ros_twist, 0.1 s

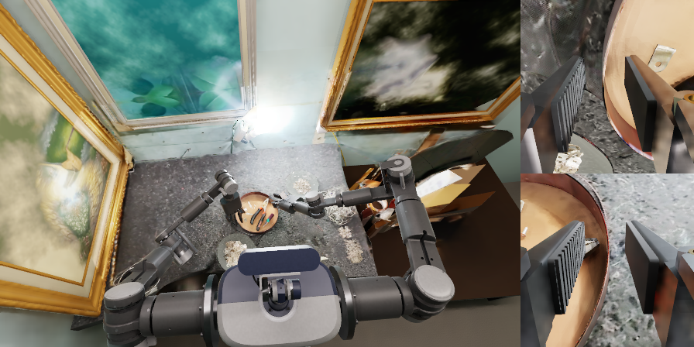R 557 -56 60, 60 47 -64, 61 -79 -1, 26. L 450 129 30, -19 -12 -97, 50 -87 0, 26. Camera -100 41 1290, 55 -3 -84, -7 -100 -1

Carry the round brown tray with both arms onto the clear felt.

right_twist: {linear: {x: 0.001, y: -0.001, z: -0.014}, angular: {x: 0.00, y: 0.00, z: 0.00}}
right_gripper: {position: 0.028}
left_twist: {linear: {x: 0.000, y: 0.000, z: 0.000}, angular: {x: 0.00, y: 0.00, z: 0.00}}
left_gripper: {position: 0.027}
